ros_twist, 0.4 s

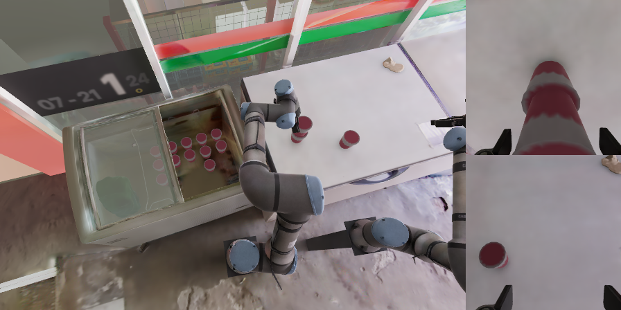R 378 -554 971, 50 3 -86, 4 -100 -2, 87. L 574 -72 731, -9 -40 -91, 97 -24 1, 87. Camera 3 350 1839, 38 -6 -92, -15 -99 0

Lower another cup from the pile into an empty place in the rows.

right_twist: {linear: {x: 0.000, y: 0.000, z: 0.000}, angular: {x: 0.00, y: 0.00, z: 0.00}}
right_gripper: {position: 0.087}
left_twist: {linear: {x: 0.000, y: -0.002, z: -0.001}, angular: {x: 0.00, y: 0.00, z: 0.01}}
left_gripper: {position: 0.080}
